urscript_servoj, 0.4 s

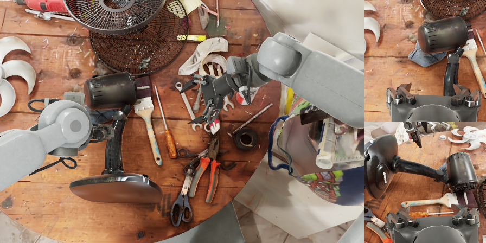R joints 25 28 -79 89 50 -5 -53, 480 -140 180, 3 69 -72, 100 -3 0, 89. L joints -45 -55 93 -104 -150 33 -55, 484 117 192, 26 1 -96, -31 -95 -9, 89. Camera 162 -40 1202, 27 -8 -96, -28 -96 0
servoj([0.4406, 0.4904, -1.3837, 1.5448, 0.8804, -0.0949, -0.9271]) # right
rq_move(1) # right
servoj([-0.7845, -0.9665, 1.6161, -1.8119, -2.6113, 0.5804, -0.9554]) # left
rq_move(2) # left

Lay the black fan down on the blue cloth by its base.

rq_move(0) # right
servoj([-0.7022, -1.0146, 1.6302, -1.7067, -2.5006, 0.5993, -0.7629]) # left
rq_move(0) # left
